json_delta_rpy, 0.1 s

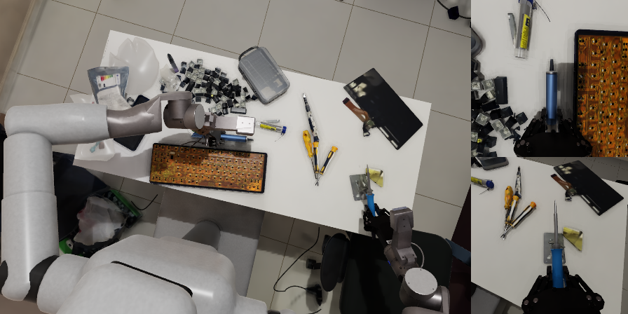R 268 -486 56, 63 26 -73, 39 -92 1, 19. L 379 -5 16, -1 -30 -95, -99 -14 5, 19. Camera 238 -92 1024, 9 3 -100, 23 -97 -1

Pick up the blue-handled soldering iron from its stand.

{"right": {"position": {"x": 0.6, "y": 0.1, "z": -1.7}, "grip": 0.00}, "left": {"position": {"x": -0.2, "y": 0.0, "z": -0.4}, "grip": 0.00}}
